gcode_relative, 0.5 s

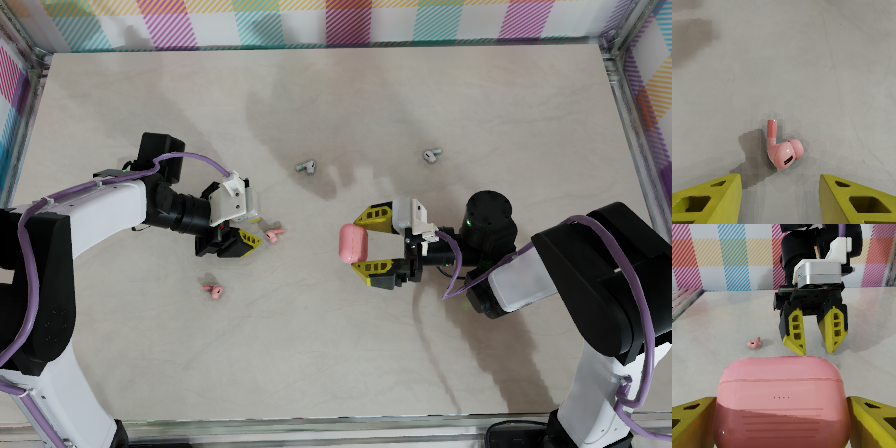R 289 -39 105, 9 99 -7, 100 -9 -1, 60. L 352 129 34, 5 -75 -66, -100 -9 3, 38. Camera -6 2 812, 42 -1 -91, -3 -100 -1

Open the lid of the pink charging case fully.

T1 G91 G1 X0.0 Y0.0 Z0.0 A0.0 B0.0 C0.0 S19.6
T2 G91 G1 X-31.0 Y-70.4 Z74.5 A11.1 B2.0 C-5.8 S12.2
